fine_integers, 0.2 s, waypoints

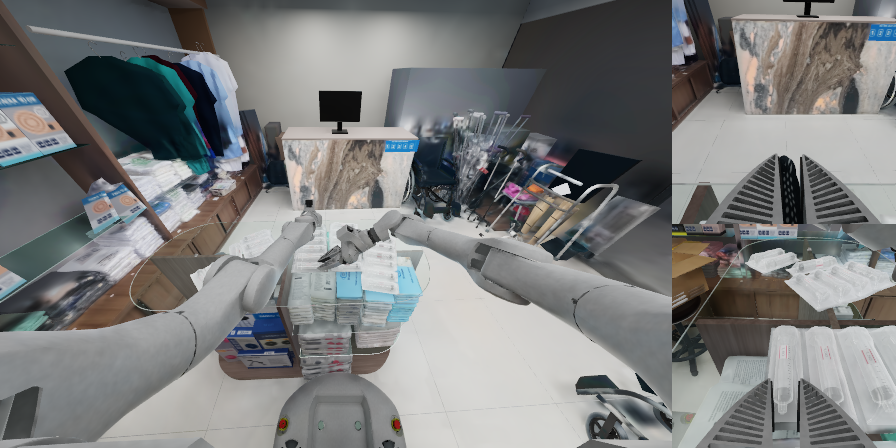R 553 82 22, -4 79 -62, 100 5 0, 25. L 863 140 45, 88 2 -47, 2 -100 0, 20. Base. Camera 56 24 632, 78 0 -62, 0 -100 1
55298,8165,2226,-16316,-17152,-7967,2541,86317,13959,4516,-26860,-190,-16047,1988,0,0,0

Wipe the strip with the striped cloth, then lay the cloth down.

55279,8062,2203,-16267,-17160,-7937,1983,86317,13959,4516,-26901,-144,-16163,1469,-14,1,4
